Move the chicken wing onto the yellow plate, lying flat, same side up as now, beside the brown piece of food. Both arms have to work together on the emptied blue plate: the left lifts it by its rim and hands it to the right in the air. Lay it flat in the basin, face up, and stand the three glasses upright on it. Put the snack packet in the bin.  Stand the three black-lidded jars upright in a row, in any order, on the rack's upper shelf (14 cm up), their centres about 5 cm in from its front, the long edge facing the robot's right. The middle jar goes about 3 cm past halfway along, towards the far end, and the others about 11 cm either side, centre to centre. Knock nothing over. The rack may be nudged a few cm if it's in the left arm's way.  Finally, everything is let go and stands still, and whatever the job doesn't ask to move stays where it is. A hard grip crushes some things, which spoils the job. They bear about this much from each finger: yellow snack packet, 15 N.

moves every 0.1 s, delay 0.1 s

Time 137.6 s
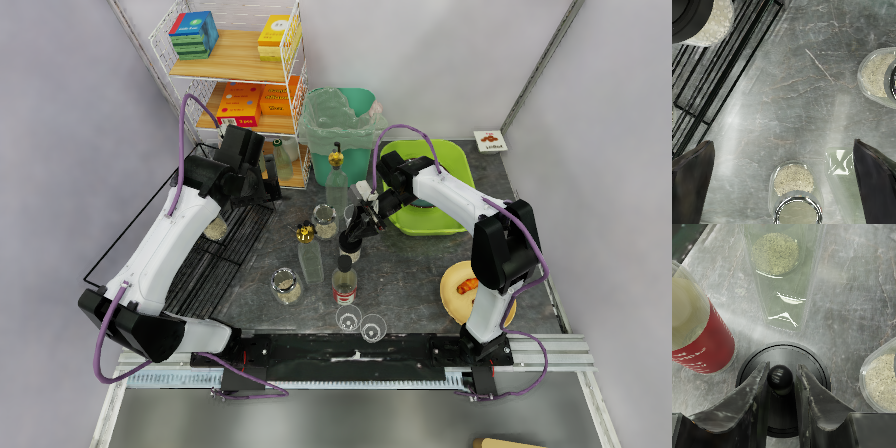C560 R506674342416540464461501592014 L448651359493578563598495517082

R526497513497505505490
R520496509498504505490
R513501505498503505490
R507506501498502505490
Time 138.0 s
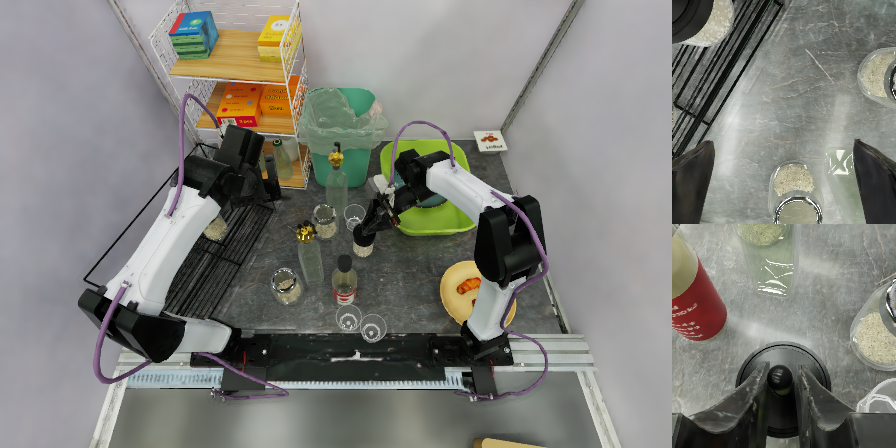C560 R513676347414540468466501594014 L448651359493578563598495517082

R503508498497502505490
R503512497496501505490
R503512498496501504490
R502511499497501504490
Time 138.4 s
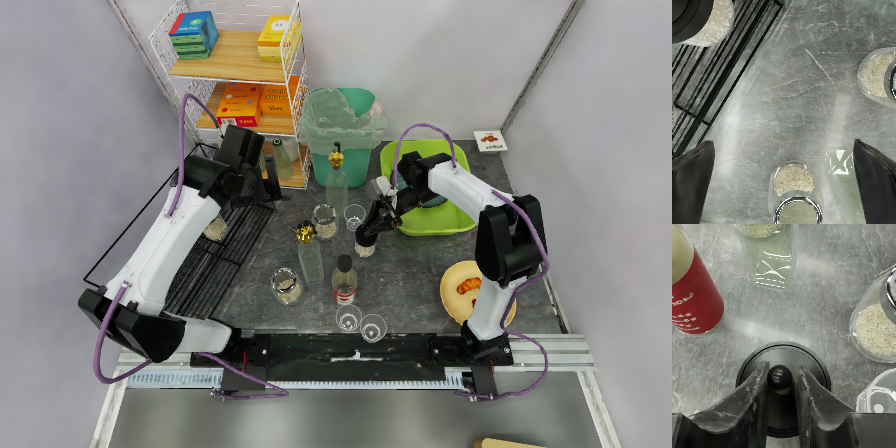C560 R514678346414540468466501594014 L448651359493578563598495517082

R501509498497501504490
R502508497497501504490
R503507497497501503490
R503508496496501502490
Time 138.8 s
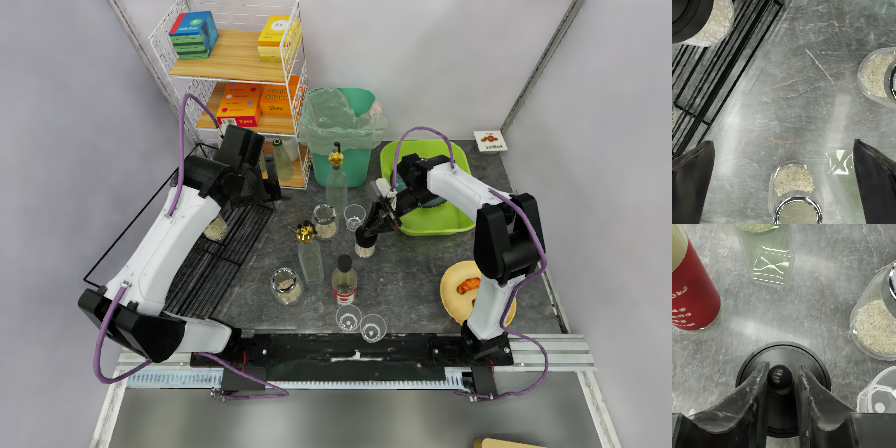C560 R514680347414540468466501594014 L448651359493578563598495517082

R504509496496501501490
R504508496496501502490
R504508496496501502490
R504507496496501502490
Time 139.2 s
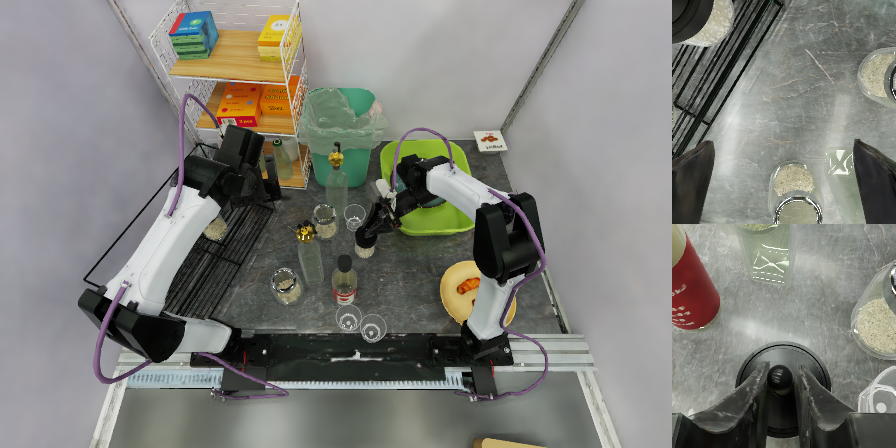C560 R514681347414540468466501594014 L448651359493578563598495517082

R504506496497501502490
R504505496497501502490
R504505497497501502490
R503503497497501502490
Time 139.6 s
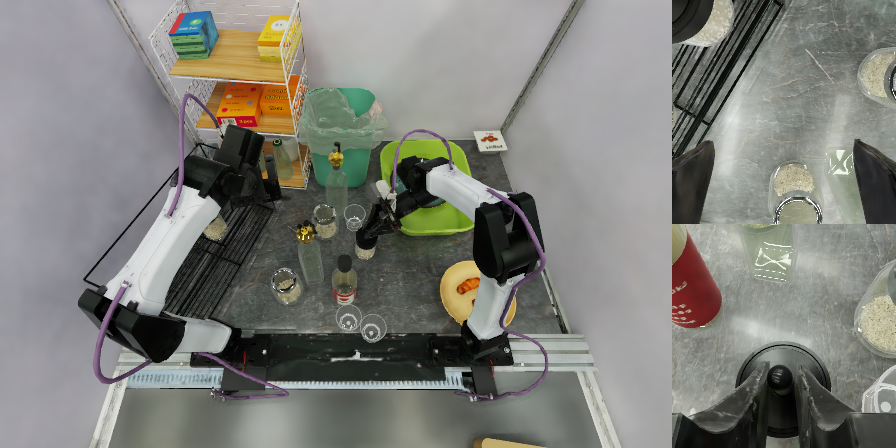C560 R515682346414539468466502594014 L448651359493578563598495517082

R501502497
R500502497
R499502497
R500502498
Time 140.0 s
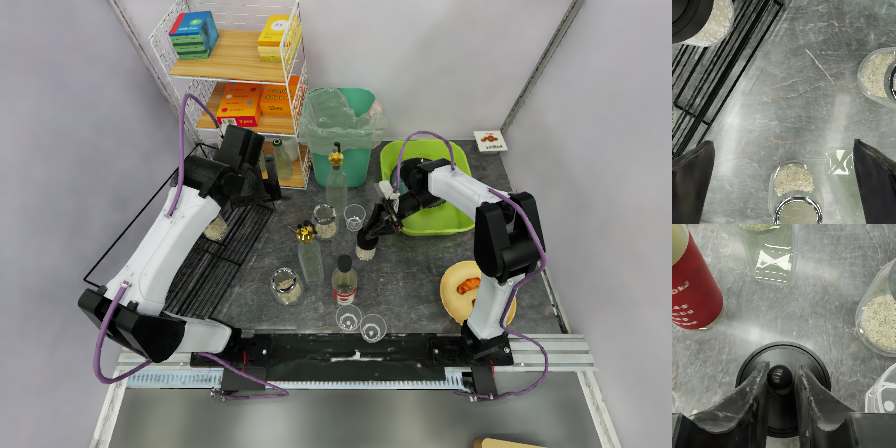C560 R515682346413538468467502594014 L448651359493578563598495517082

R500501498
R500502498
R500502499
R500502499
R500501499
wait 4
R500498500500500500490
R499495500500500501490
R499495500500500501533 L510502502499501500500
R499495500500500501533 L520504503
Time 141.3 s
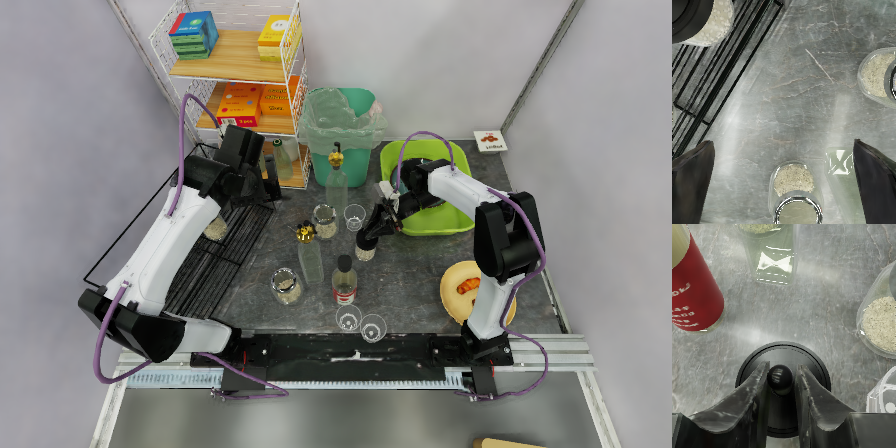C560 R515682346413537468467503594017 L448651359493578563598495517082

R504489503501501501529 L534506506498502500500
R510483506 L543506508498502500500
R512479507 L541501510500501500500
R517475513503502502500 L540499511501499500500
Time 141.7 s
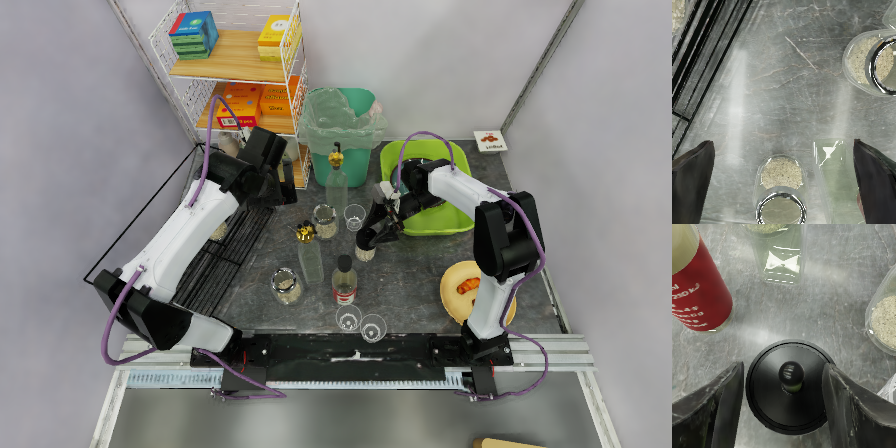C560 R516681345413537467467505594046 L458656359495581559599497512082

R520475514503503501500 L539498510501499500500
R522476513502504501500 L541498510
R527480516502508500500 L543501508500499500500
R532484520502511500500 L543502506500499500500
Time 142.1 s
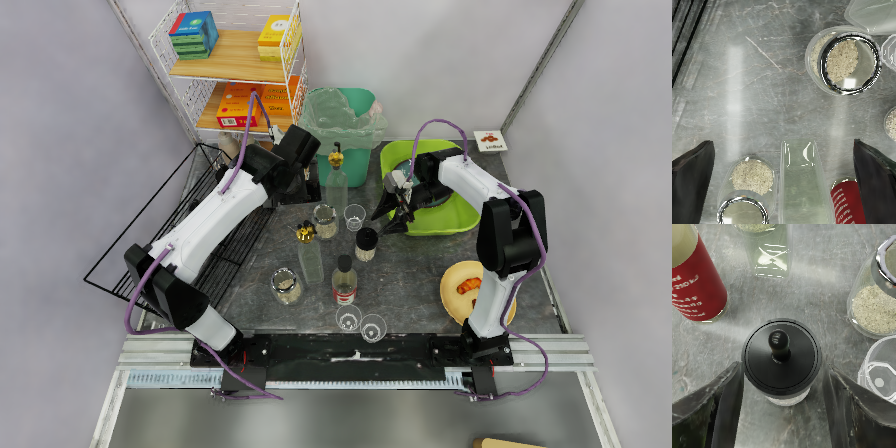C560 R522676349411536471471504595046 L472658361497582557600498509082

R535487524503513500500 L543502505500499500500
R536487526504513500500 L542503500500499501500
R535486526505513499500 L542504496
R533485525505512499500 L541504493501499501500
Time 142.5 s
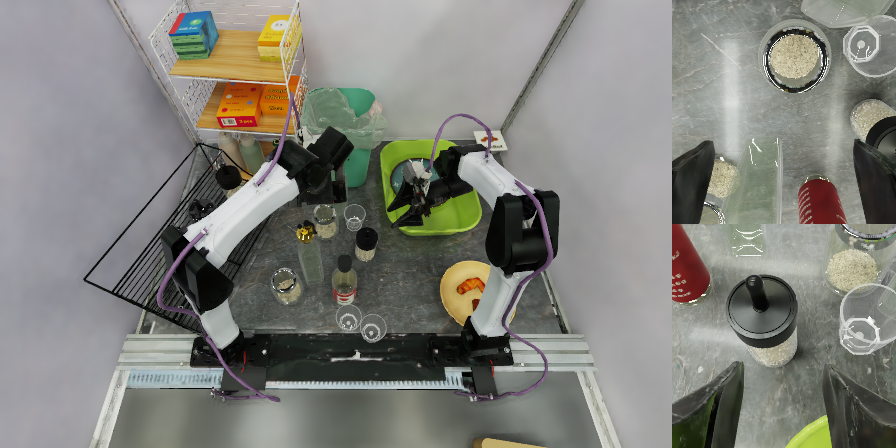C560 R533675356408536483484506599046 L486661362498583555600498506082

R530486523505511499500 L539506488
R527486522505510499500 L537508486502499500500
R524487519503509499500 L535509484
R520488517503508498500 L534510483501498500500
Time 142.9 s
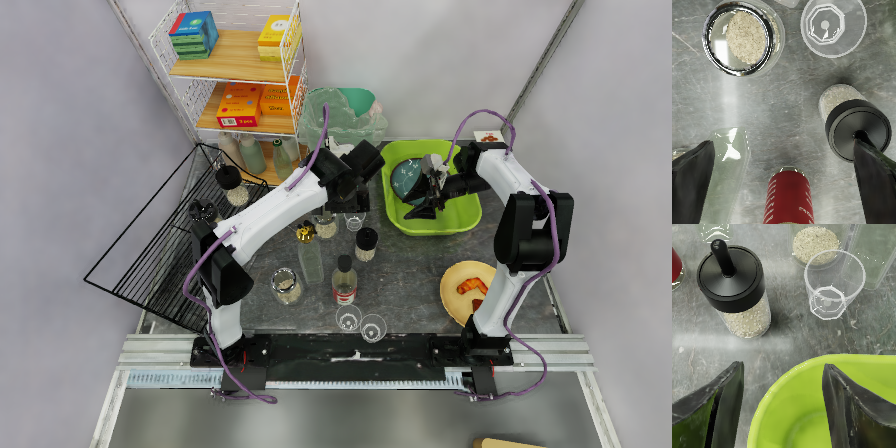C560 R543673362407536495496504600046 L500666356499584554600500502082

R517490515502507498500 L531510485
R514492512502506498500 L527509487501497499500
R510492511503504498500 L516505491502497499500
R507492510504503498500 L513502494502497499500
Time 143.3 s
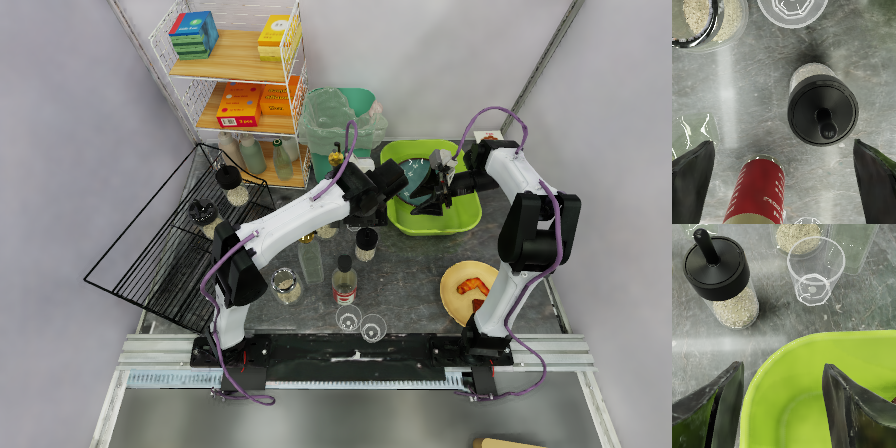C560 R546673364407536499501505600046 L509670351499585552600500502082

R505492509504502498500 L512500495503497499500
R504492508504501498500 L513502495503498500500
R504493508504501498500 L513503495
R504493508504501498500 L512502496
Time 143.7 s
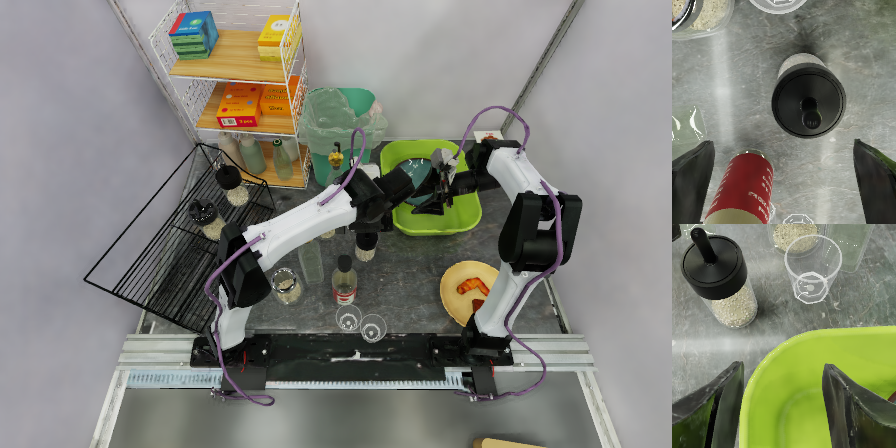C560 R547672365407536500502504600046 L512673348499586552600500502082

R504496506503501499500 L508498500503498500500
R503498503 L507497501503498499500
R502499502 L508497500503498500500
L509499498503499500500
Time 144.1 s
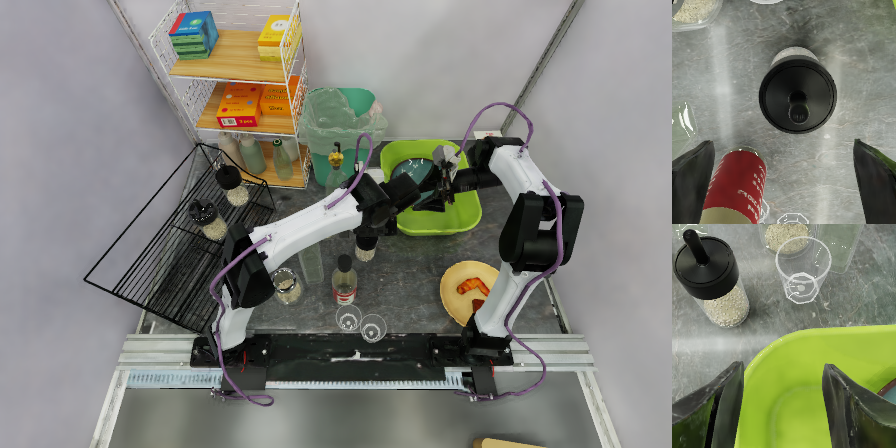C560 R548671366407536502503503600046 L514673347499586552600499502082

L509500498503499500500
L507499499
L504498501503498500500
L503497503503498500500
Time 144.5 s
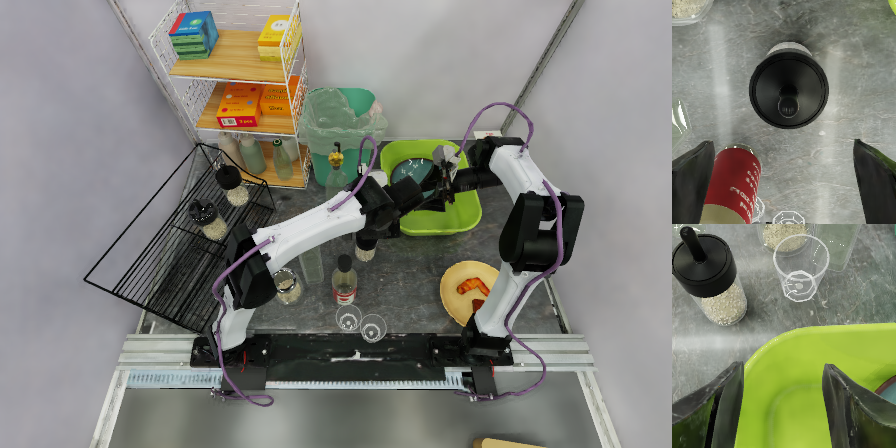C560 R548671366407537502503502600046 L515674346500586552600499502082

L503497503503498500500
L503497503503499501500
L503497503503499501500
L502497502
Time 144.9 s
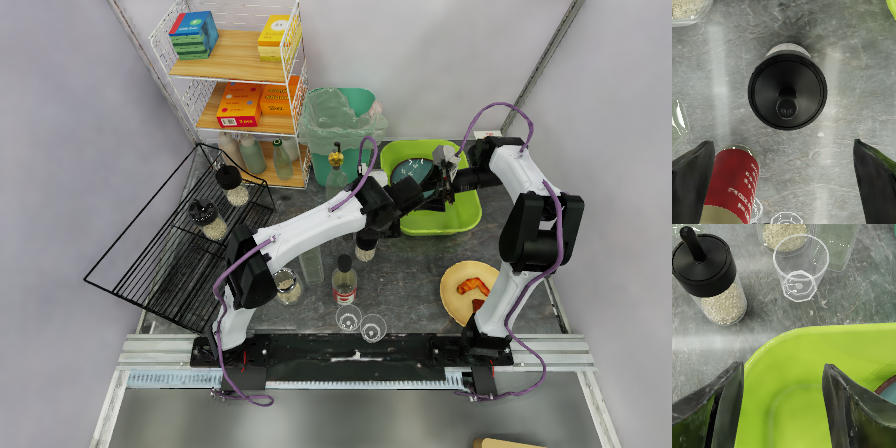C560 R548671366407537502503502600046 L516674347500585553600499502082

L500498500
L499498500
L499498500
hold
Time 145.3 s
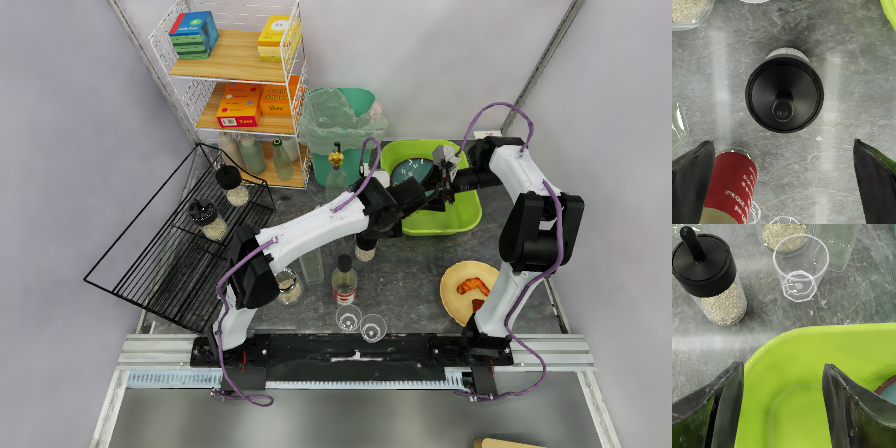C560 R548671366407537502503502600046 L516674347499584554600500503082

hold
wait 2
L500511503
L501521506
L501533508
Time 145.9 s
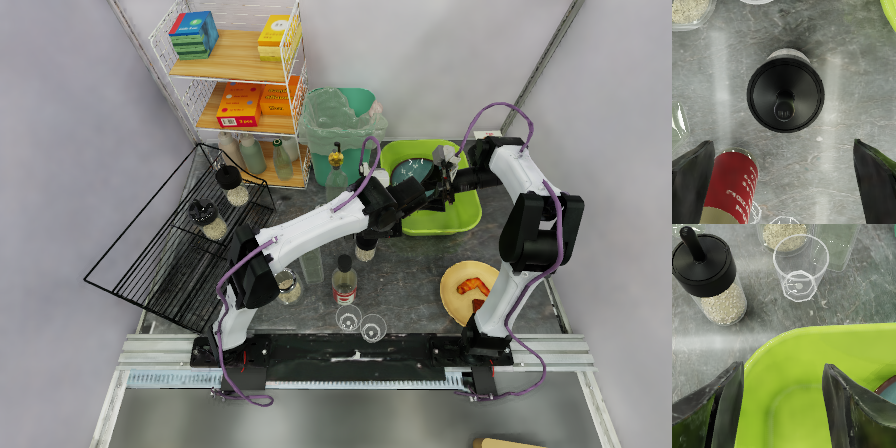C560 R548671366407537502503502600046 L516675347498584554600500503082

L500538510
L501535511
L503524512501500497500
L502520512501501497500
